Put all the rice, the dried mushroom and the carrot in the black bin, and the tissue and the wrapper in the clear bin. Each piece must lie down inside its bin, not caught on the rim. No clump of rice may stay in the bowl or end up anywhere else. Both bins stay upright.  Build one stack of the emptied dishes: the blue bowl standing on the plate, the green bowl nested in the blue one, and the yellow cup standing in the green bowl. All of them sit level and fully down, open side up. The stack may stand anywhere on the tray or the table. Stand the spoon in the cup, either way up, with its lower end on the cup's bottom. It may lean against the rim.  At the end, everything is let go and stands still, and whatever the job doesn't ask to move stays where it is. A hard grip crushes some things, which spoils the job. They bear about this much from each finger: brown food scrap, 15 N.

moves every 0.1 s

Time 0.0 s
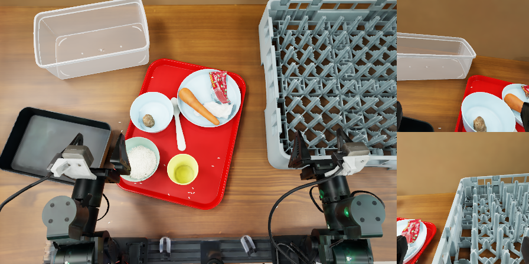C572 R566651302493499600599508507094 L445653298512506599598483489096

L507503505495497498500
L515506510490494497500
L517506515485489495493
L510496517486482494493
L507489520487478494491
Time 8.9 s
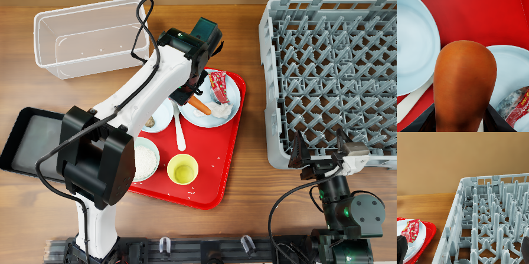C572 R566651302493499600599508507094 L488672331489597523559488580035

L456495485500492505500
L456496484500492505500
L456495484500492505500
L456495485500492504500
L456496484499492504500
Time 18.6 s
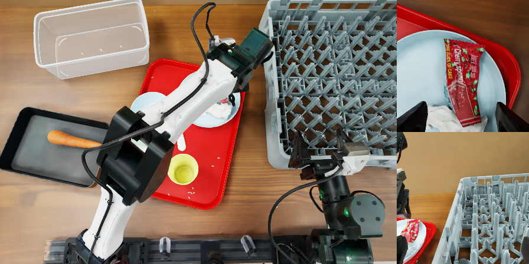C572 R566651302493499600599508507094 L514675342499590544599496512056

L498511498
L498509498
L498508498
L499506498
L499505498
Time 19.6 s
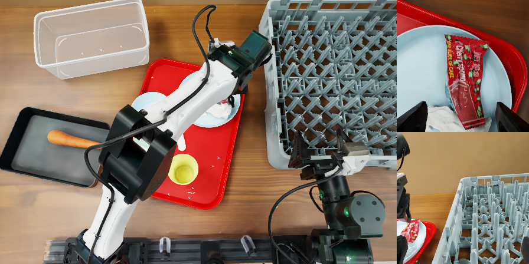C572 R566651302493499600599508507094 L514677342497591542599497512056

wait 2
L496513505500499500506
L491526511500498500506
L489534515500498500506
L489535515
L494529514
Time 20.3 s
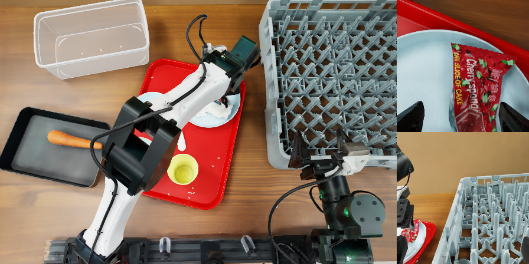C572 R566651302493499600599508507094 L510689346496591542599497515061

L498524513
L500519510
L501515507
L506510503
L510509500
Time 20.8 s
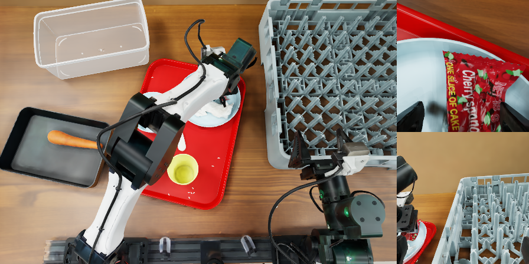C572 R566651302493499600599508507094 L510694349497590542599497514061

L511510500500500500495
L511510501500499500495
L509510500499499501495
L508510499499499501492
L506508499500500501495
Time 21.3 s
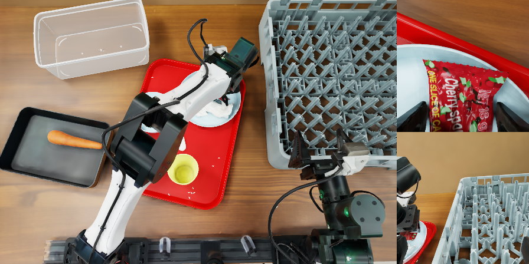C572 R566651302493499600599508507094 L512695350497590543599496514055

L506508498500500501492
L505508496499500501492
L504508496499500501492
L503508496498500501492
L503508496498500500492
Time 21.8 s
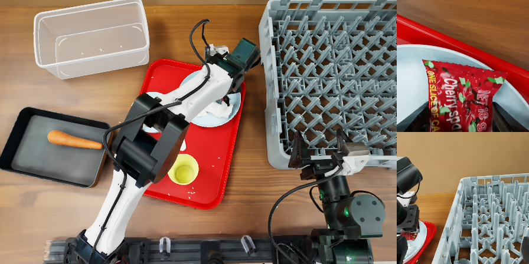C572 R566651302493499600599508507094 L512695351496590544599497515047

L503507497499500500492
L502507497498500500495
L501507496498500500495
L501507497498501500506
L500507496
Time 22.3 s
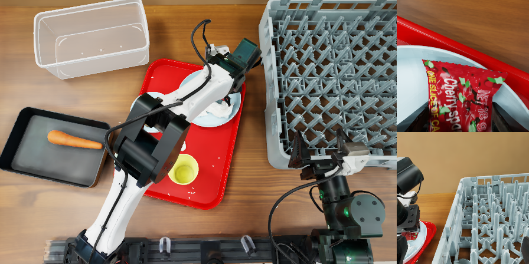C572 R566651302493499600599508507094 L513695351496589545599497515046

L501500497498501500500
L501493498499501499500
L503483500501501497500
L504473502503501496500
L506456504506501494500
L507440506509501492500
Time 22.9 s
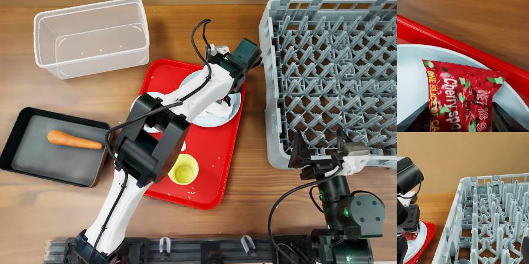C572 R566651302493499600599508507094 L513695350496590543599497515046

L507442506509501492500
L507444508510500493500
L504451508509500494500
L503457507508500495500
L503457507508500495500
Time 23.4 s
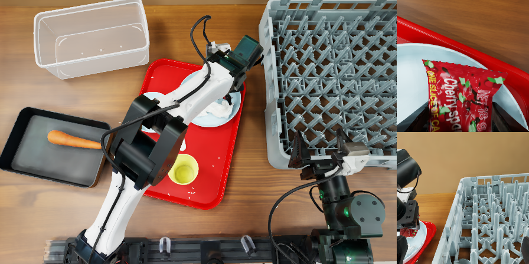C572 R566651302493499600599508507094 L514691350498590544599495514046

L503457507508500495500
L502460507507500495500
L501469505506500496500
L500482503503500498500
L499493502
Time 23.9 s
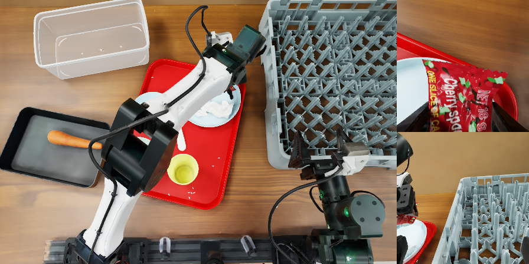C572 R566651302493499600599508507094 L515681351503587550598489514046

hold
L499501501
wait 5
L483486509501499502500
L466472516502497503500
L453458524504497503500
L447446529507496503500
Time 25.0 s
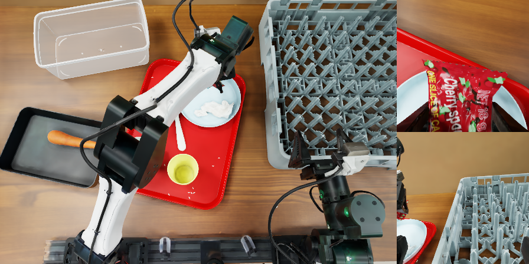C572 R566651302493499600599508507094 L504677354497588547598494517046

L449439529508497503500
L451439528508498504500
L456450524507499504500
L459459521506499505500
L462465518505499505500
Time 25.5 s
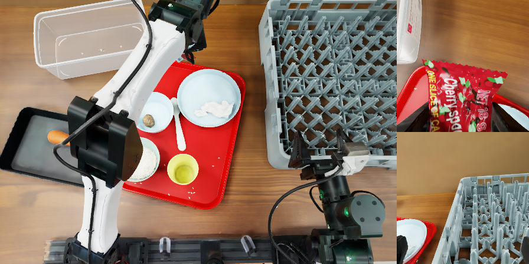C572 R566651302493499600599508507094 L486659364491585551598497521046

L474473514504499503500
L472480515504499503500
L467486516503499504500
L460488518502498505500
L469492515501499504500
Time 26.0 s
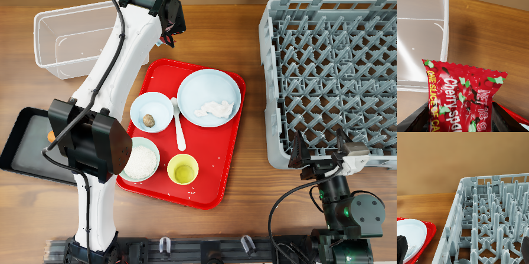C572 R566651302493499600599508507094 L473650369488582555597498524046

L469500516501499504500
L467511517499499505500
L461514520499499506500
L469513517500499504500
L470511517501499504500
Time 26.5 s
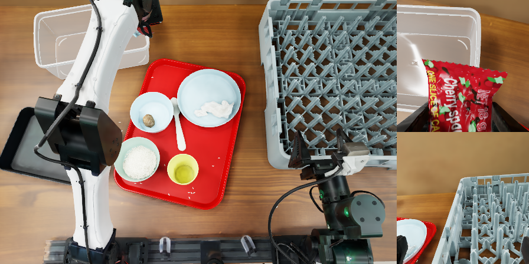C572 R566651302493499600599508507094 L460649374483581556596502527046

L468511518500499504500
L462515520500499505500
L469515517499499504500
L469516516499499504500
L468515518500499504500
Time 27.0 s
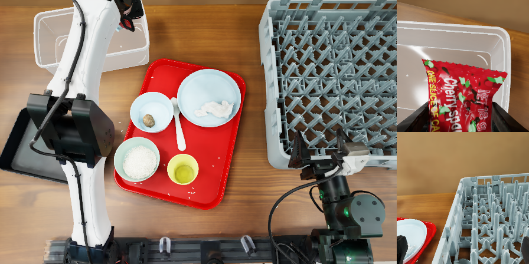C572 R566651302493499600599508507094 L447651380478580557596505529046

L463517520501499504500
L470515516500499503500
L472523514499500503500
L474529514500500502500
L471538514499500502500
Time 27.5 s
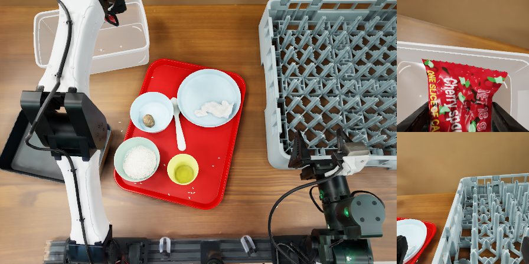C572 R566651302493499600599508507094 L435653386474575561595507532046

L477540505495500502500
L484550501494501501500
L492556500495502500500
L494563496495502500500
L495545495496501499500
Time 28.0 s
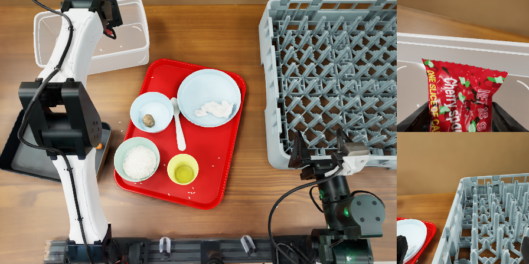C572 R566651302493499600599508507094 L429669388473576559594509532046

L494541494496501499500
L495538497
L496542495
L497542494496501499500
L498539496497501499500
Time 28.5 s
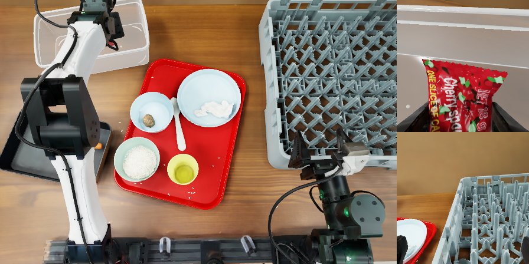C572 R566651302493499600599508507094 L428678387473575560594509532046

L499540495497500499500
L499542493495500499500
L499537493495500499500
L504524497495500499500
L510512501496500499500
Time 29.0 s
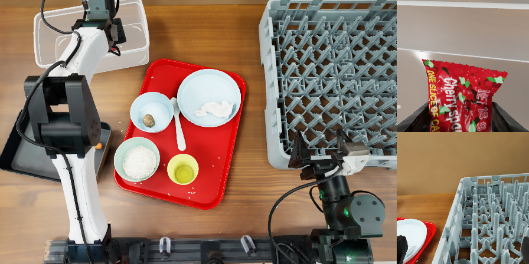C572 R566651302493499600599508507094 L428684386473577558594510532046

L509509503497500499524
L507506505500500499524
L506508504500500499514
L505511502
L504511502
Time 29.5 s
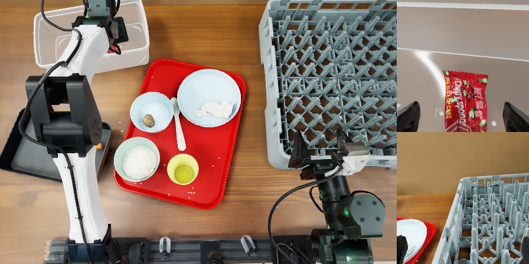C572 R566651302493499600599508507094 L429683387473577558595510531067

L504511502
L504510501
L503507501
L501502501
hold
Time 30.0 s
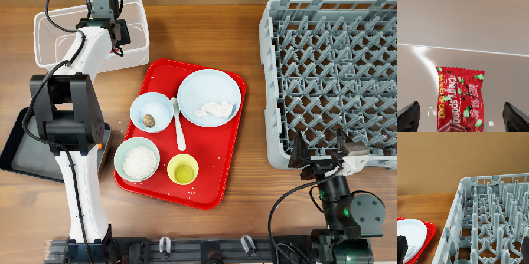C572 R566651302493499600599508507094 L430686387473578557595509531068

hold
hold
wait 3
L504479499503499499500
L509458498505498499500
L524446486503494496500
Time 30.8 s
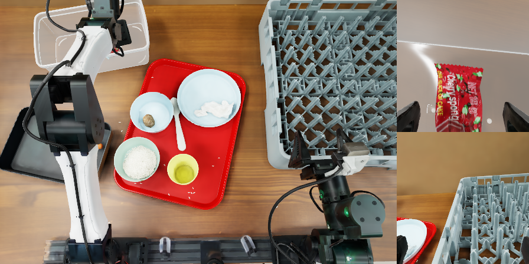C572 R566651302493499600599508507094 L431686385474580554594509532068

L538434478502491494500
L530437487506492495500
L525444489507491495500
L520457482502490495500
L521461476500489495500
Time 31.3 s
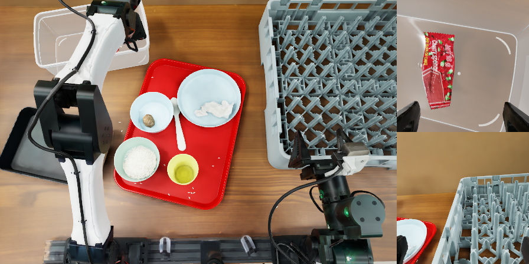C572 R566651302493499600599508507094 L445674377475584548592504539068

L517462486504491497500
L521462485505491496500
L523463479503490496500
L527464474501490495500
L520466483504492496500
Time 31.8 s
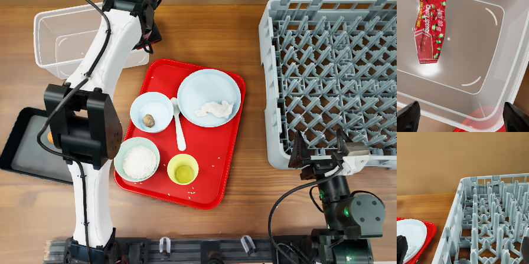C572 R566651302493499600599508507094 L457669369476588542588502547068

L520469483504491496500
L521473477502490495500
L527475473501490494500
L522474480503492496500
L522475480503492495500
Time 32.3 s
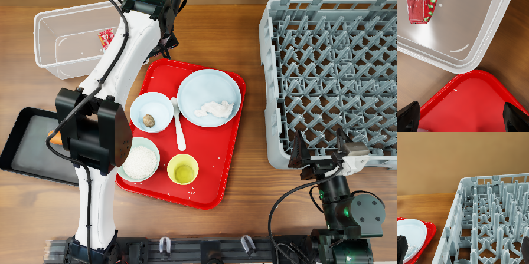C572 R566651302493499600599508507094 L468667361477590536584499555068

L523478476502491494500
L529479472501490493500
L523479477501493494500
L523482476500492494496
L524483474500492494500
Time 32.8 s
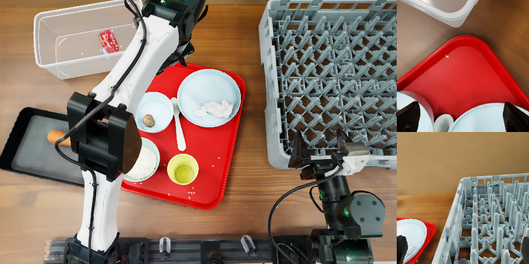C572 R566651302493499600599508507094 L478666352478593531579498562067

L530482472500491493500
L524481478501493493500
L524482478501492493500
L525482475500491493500
L529483471499490492500
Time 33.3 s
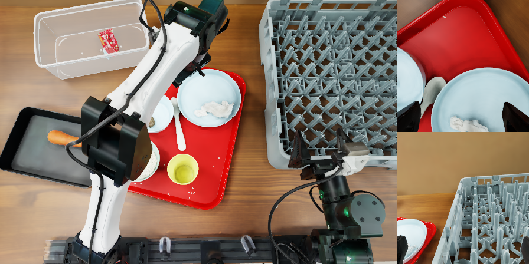C572 R566651302493499600599508507094 L490667342481595525573497568066

L524483478500493493500
L524486478501494494495
L525488476502495496505
L530491471501496497500
L521491474500497498500
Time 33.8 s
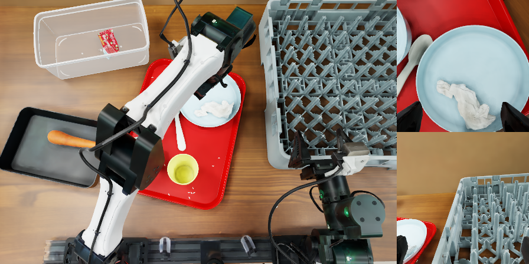C572 R566651302493499600599508507094 L503667334485596525570492571064

L519495474500497499506
L519498473
L519499472
L517499474
L507506482
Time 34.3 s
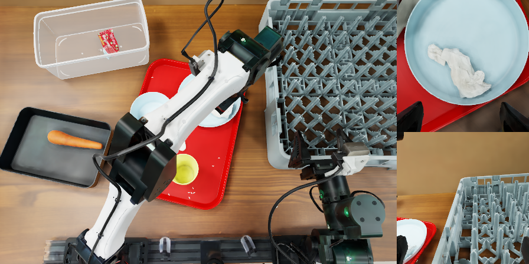C572 R566651302493499600599508507094 L514668326487596525569491572062

L498511489499498502500
L495513492
L495511493
L495509492
L496508492
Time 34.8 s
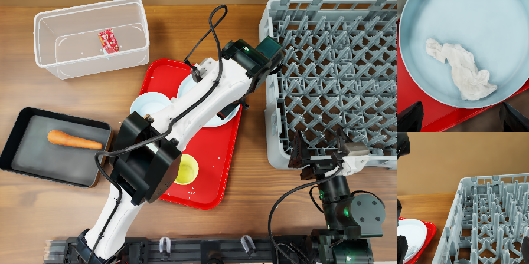C572 R566651302493499600599508507094 L515673325486596524568491573062

L496507492
L496507492
L495508492
L495507493
L494504493
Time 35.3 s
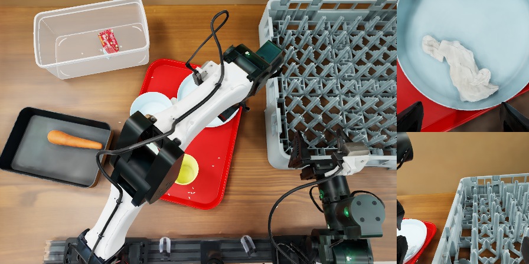C572 R566651302493499600599508507094 L516676325486596525567491573062

L494503493
L494503493
L494502493
L494502493
L495500495
L497497498
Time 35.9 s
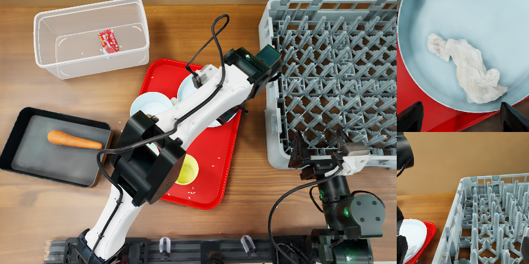C572 R566651302493499600599508507094 L515678323485596523568494573062

L497495499
L498494500
L499494500
L500494501
L500496501
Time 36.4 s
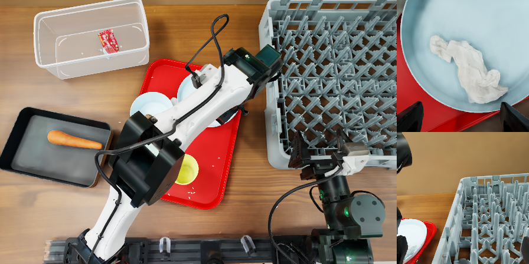C572 R566651302493499600599508507094 L514677323484596524568493573062

hold
hold
hold
L499500505498493497500
L498501509497486494500
L499502514496480491514
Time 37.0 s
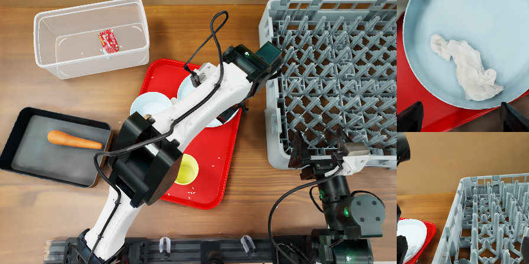C572 R566651302493499600599508507094 L515674324486596524563490577064

L498509516494476490500
L497517515492475490496
L499522512491475490495
L499530508492481492495
L498538506493486494500
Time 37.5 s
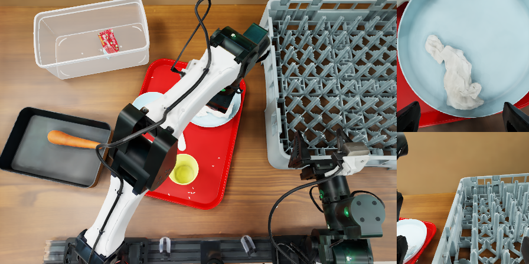C572 R566651302493499600599508507094 L514675330491598517538488592067

L497546503493492497500
L495554498492495499500
L494553497492497500500
L494549496493498501500
L494542496493499501500
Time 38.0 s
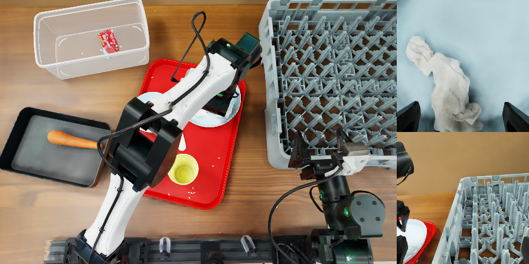C572 R566651302493499600599508507094 L514687331493598516534487593067

L494538496494499501500
L498532494494499501500
L502527491494499501500
L502526491494499501495
L499528491494499501495
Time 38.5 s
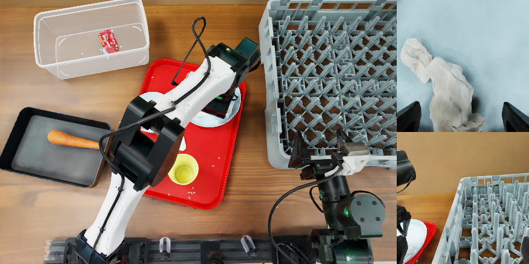C572 R566651302493499600599508507094 L514690331493599516533487594065

L499528491494499501495
L499526492494499501495
L501523493494500501495
L501522493494500501495
L501522494495500501495
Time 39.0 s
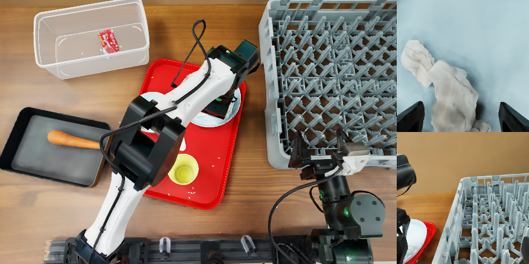C572 R566651302493499600599508507094 L513692330492599515532489594060

L501521494495500500495
L501517495496500500495
L501510496497500500495
L500508497498500500495
L500508497498500500495
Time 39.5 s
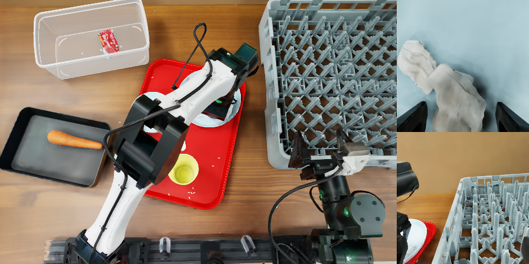C572 R566651302493499600599508507094 L514695329492599512532491594055

L500507497498500500495
L499507498498500501495
L499507498498500501508
L499507498
L499507498
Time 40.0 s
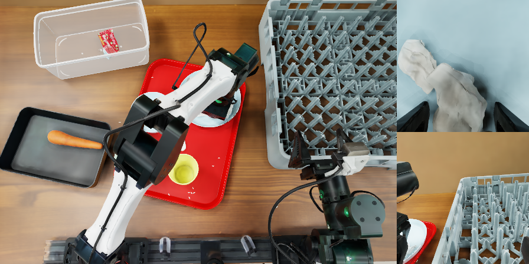C572 R566651302493499600599508507094 L514695329492599512532491594053

L499507499
L499507498
L499507498
L500500499500500500500
L501492500
L502482502502500498500
L504472505505500496500
L506456507508500494500
L508439510511500491500
L507441510511500492500
L505448509510500493500
L503462506507500496500
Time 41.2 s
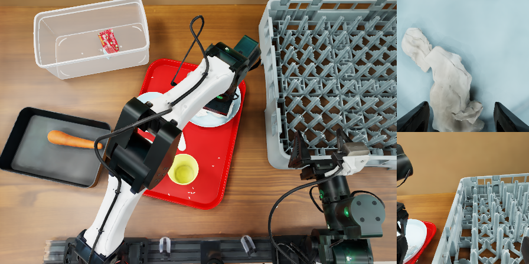C572 R566651302493499600599508507094 L515687330497599516532485594053

L502469505506500497508
L502470505506500497500
L502469505506500497500
L502471505505500497500
L502477506505500497500
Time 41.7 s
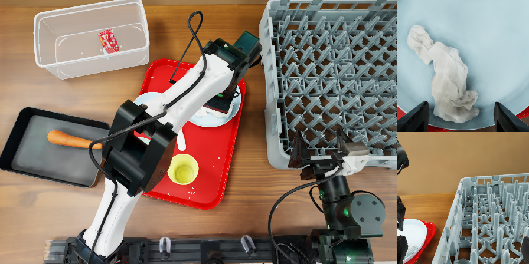C572 R566651302493499600599508507094 L516682331499598519531482593053

L502487505504500498500
L500496503
L498502501
L499502501
L499502501
L499502500
L499502500
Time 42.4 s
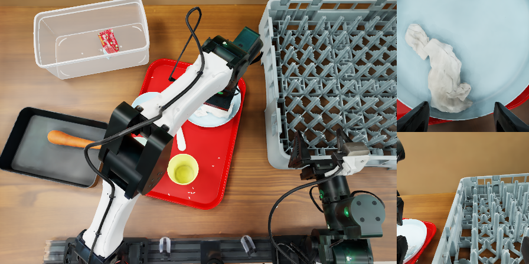C572 R566651302493499600599508507094 L516679331500598521531480593053

L499502500
L499502500
L499502500
L500502500
L499502499
L499502499
L499502499
L499502499
L499502499
L499502499
L499502499
L499502499
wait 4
L487495506500503503500
L474490512500506505500
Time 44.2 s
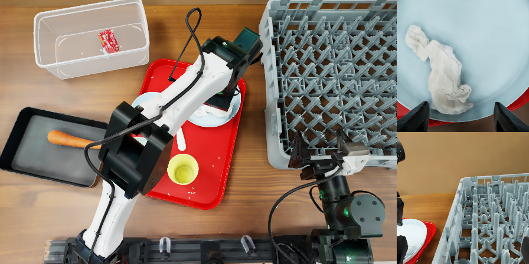C572 R566651302493499600599508507094 L515680331499598521533481593053

L465484517501509507500
L460479523503510508500
L461473525505512507500
L464470525506513507500
L463468524505513507500
